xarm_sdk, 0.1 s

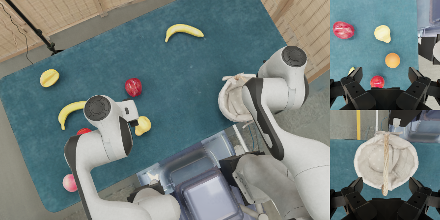R 318 -304 274, 0 0 -100, -17 99 0, 85. L 335 244 305, 0 -1 -100, -100 -1 0, 85. Camera 150 127 1332, 18 -6 -98, -31 -95 0
right.set_servo_cartesian([318.5, -304.0, 273.6, -179.8, 0.1, -170.1])
right.set_gripper_position(850)
left.set_servo_cartesian([335.0, 244.0, 305.0, -179.8, -0.4, -89.2])
left.set_gripper_position(849)

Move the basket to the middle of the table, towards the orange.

right.set_servo_cartesian([319.6, -303.7, 267.0, -180.1, 0.1, -171.2])
